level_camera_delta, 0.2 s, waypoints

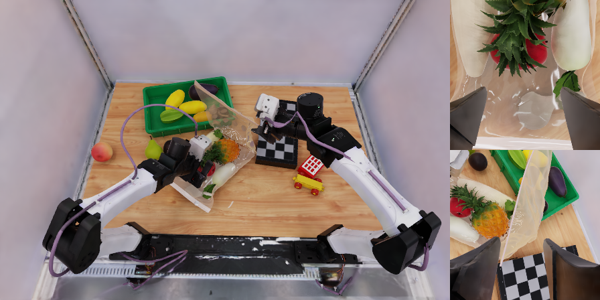R 98 644 476, -78 36 50, 35 -41 84, 46. L -97 861 427, 43 74 53, 78 0 -63, 82. Camera 959, 0 86 51, 100 -1 0

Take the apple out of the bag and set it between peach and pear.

R500500500500500500499 L502509506500500500501
